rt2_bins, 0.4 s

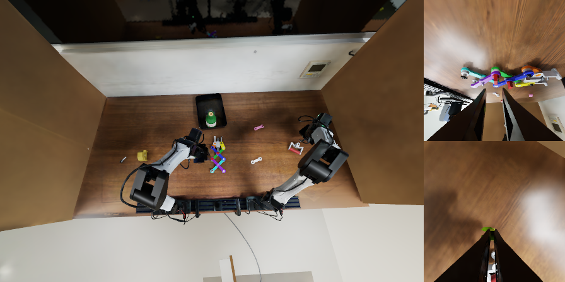R 370 -563 59, 21 -39 -90, -86 -51 2, 7. L 257 47 74, -5 -50 -86, 100 -9 -1, 26. Camera 28 26 910, 37 0 -93, -4 -100 -1

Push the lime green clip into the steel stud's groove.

0 116 164 125 127 129 180 255 128 128 128 128 128 128 183
